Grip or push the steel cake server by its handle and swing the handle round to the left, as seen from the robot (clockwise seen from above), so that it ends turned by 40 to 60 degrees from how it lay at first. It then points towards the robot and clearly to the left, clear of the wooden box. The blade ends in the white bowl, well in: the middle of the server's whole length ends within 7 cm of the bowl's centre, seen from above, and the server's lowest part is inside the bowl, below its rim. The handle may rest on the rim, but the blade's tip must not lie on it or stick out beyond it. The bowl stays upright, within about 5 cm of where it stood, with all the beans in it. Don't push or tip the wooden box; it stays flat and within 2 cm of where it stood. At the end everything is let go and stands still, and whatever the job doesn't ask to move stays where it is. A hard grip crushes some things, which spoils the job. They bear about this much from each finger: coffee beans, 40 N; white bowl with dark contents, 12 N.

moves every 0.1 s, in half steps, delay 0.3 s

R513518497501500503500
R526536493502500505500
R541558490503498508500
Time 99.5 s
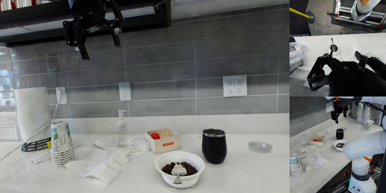C506 R474485345523597494406524524084e406432242

R557574486504498509500
R559574486503498508500
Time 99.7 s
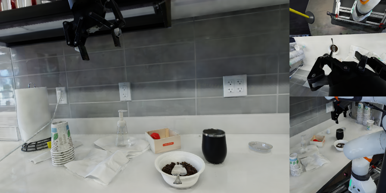C506 R475486344523597493406524524084e406432242

R562576485503496508500
R565576484503496508500
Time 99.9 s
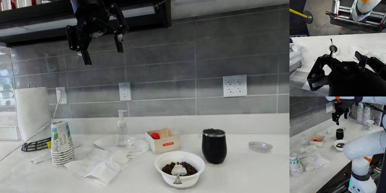C506 R477490344520598494405521524084e407432242

R564574486503496508500
R565576484503496508500
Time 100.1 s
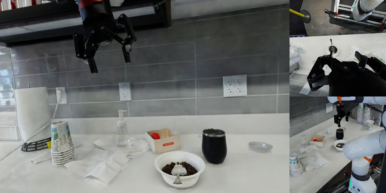C506 R480496342517598495405518524084e408431243

R565576484503496508500
R562574485502496505500
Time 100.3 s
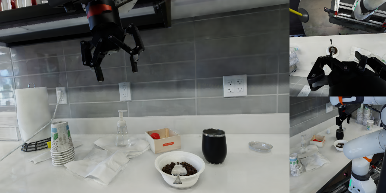C506 R483500342515599496404516524084e409431243

R565576484501498507500
R565578484501498507500
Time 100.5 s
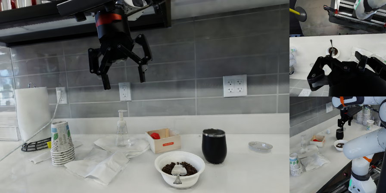C506 R488507340511599497404512524084e410429245

R565574484501496507500
R567576483501496507500
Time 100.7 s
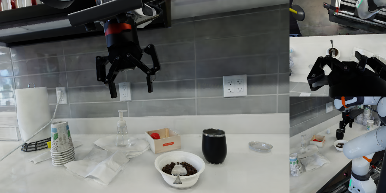C506 R492512339509600498403509523084e412427248

R566576482501496507500
R563572483501496507500
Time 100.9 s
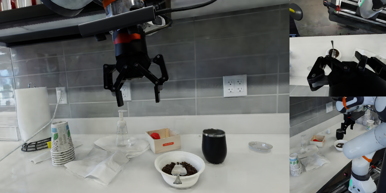C506 R495518338506600499403507523084e415424251

R550554486
R547544488
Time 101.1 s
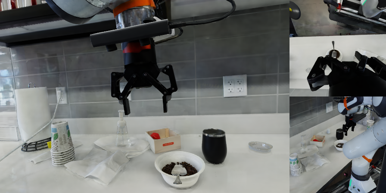C506 R498522338505600499403505523084e417422253

R543536491500498500500
R542530493
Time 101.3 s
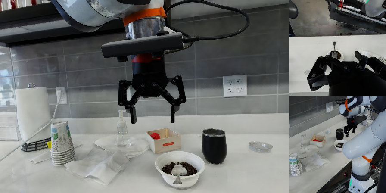C506 R502529336501600500403501523084e422420258

R540526492
R537522494
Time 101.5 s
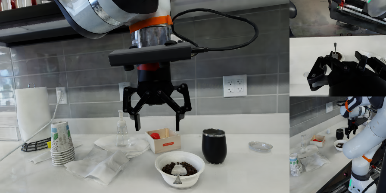C506 R504532335500600500403500522084e424418261

R531516496
R529514497
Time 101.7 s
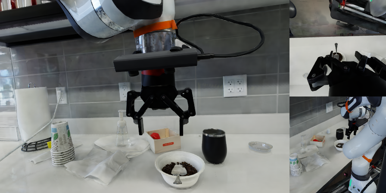C506 R506535335500600500403500522084e426417263

R529512497
R529512497
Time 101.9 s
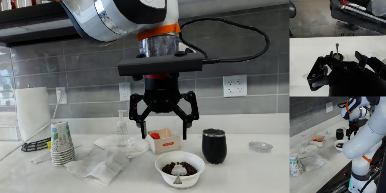C506 R507536335500600500403500522084e427417264

R529514497
R526510498
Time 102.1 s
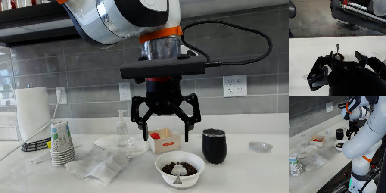C506 R508538334500600500403500522084e429416266

R522506498
R518502500
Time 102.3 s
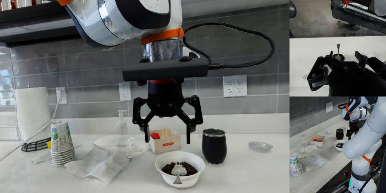C506 R509539334500600500403500522084e429416267

R517498502
R517498502
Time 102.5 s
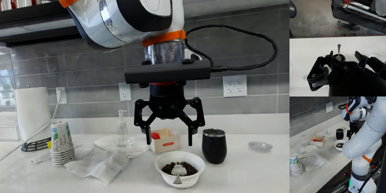C506 R510540334500600500403500522084e430416268

R517498502
R513498500
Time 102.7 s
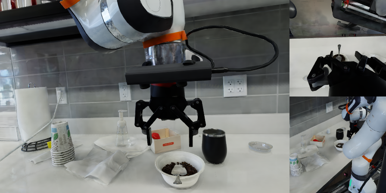C506 R510540334500600499403500522084e431416268

R509500500
hold
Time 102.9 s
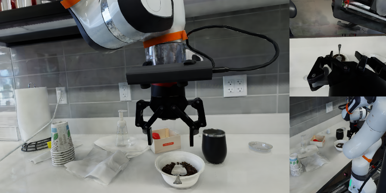C506 R511540334500600500402500522084e431416268

hold
hold
